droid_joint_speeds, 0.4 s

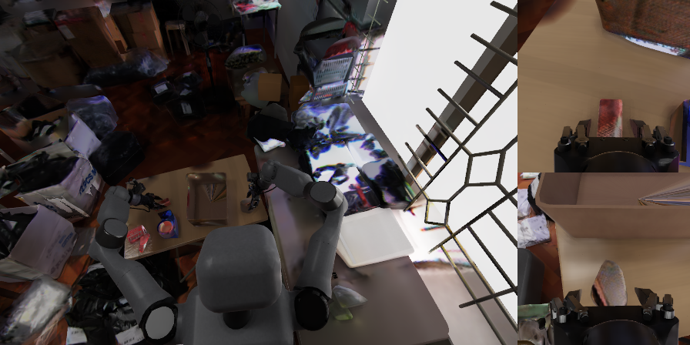R joints -140 -65 84 65 59 -14 -56, 586 -48 71, -2 42 -91, 100 4 0, 77. L joints 149 49 -67 -33 -79 -7 57, 672 439 25, 35 -39 -85, -85 -51 -12, 56. Camera -124 -65 1223, 62 -4 -78, -9 -100 -2

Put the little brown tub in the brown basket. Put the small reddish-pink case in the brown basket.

[0.00, 0.00, 0.00, 0.00, 0.01, -0.02, 0.02, 0.95, 0.02, 0.00, -0.01, 0.02, -0.01, -0.01, 0.00, 1.00]
